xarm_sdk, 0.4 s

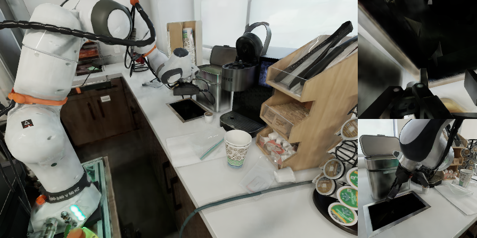R 628 388 64, 26 46 -85, -86 50 0, 45. Camera 199 -516 487, 32 80 -50, 91 -41 -9
arm.set_servo_cartesian([628.0, 388.1, 63.7, 179.8, 32.0, -120.3])
arm.set_gripper_position(434)

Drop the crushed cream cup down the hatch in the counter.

arm.set_servo_cartesian([611.6, 341.8, 80.7, 180.3, 27.1, -124.3])
arm.set_gripper_position(430)
